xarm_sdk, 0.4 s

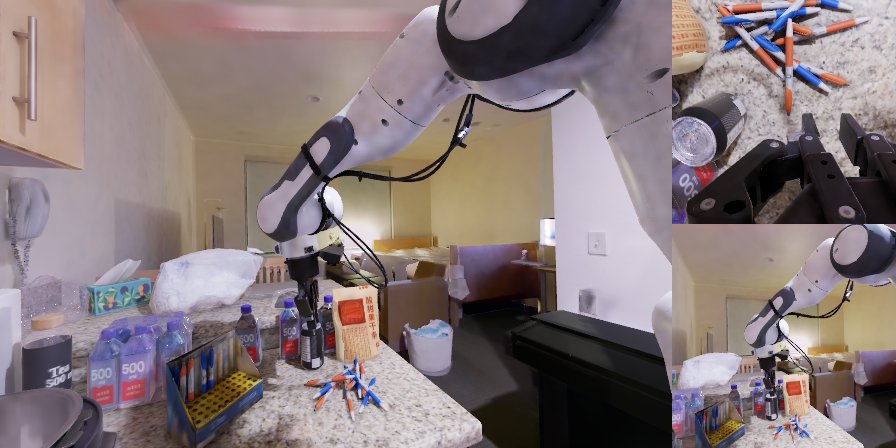R 592 -70 186, -6 -15 -99, -60 80 -9, 24. Camera 113 326 417, 70 -71 1, -71 -70 -2
arm.set_servo_cartesian([591.8, -69.7, 185.6, -175.0, -7.9, -143.7])
arm.set_gripper_position(235)

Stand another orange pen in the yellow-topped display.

arm.set_servo_cartesian([614.1, -82.3, 126.6, -169.8, -25.3, -147.6])
arm.set_gripper_position(231)
